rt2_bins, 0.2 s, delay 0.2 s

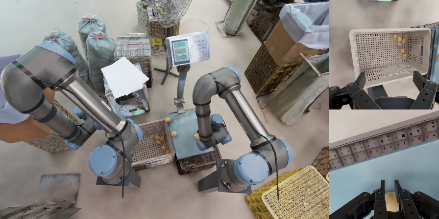R 350 -253 390, 0 6 -100, -100 -1 0, 20. L 304 430 589, 8 -29 -95, 26 -92 30, 87. Camera -138 46 1708, 47 2 -88, 5 -100 1

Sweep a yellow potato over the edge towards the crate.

0 127 132 121 128 128 128 197 128 128 128 128 128 128 1
